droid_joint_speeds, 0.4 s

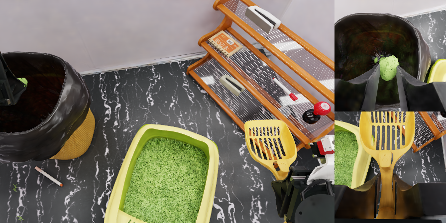R joints 48 53 77 -82 38 45, 173 -244 298, 75 -12 -65, -16 -99 0, 23. L joints -1 106 129 -59 8 8, 464 278 360, 80 -17 -58, -21 -98 -1, 32. Camera 150 -7 743, 44 -7 -89, -17 -98 -1

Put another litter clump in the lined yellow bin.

[0.00, 0.00, 0.00, 0.00, 0.00, 0.00, 1.00, 0.09, 0.31, -0.03, 0.08, -0.11, -0.01, 1.00]
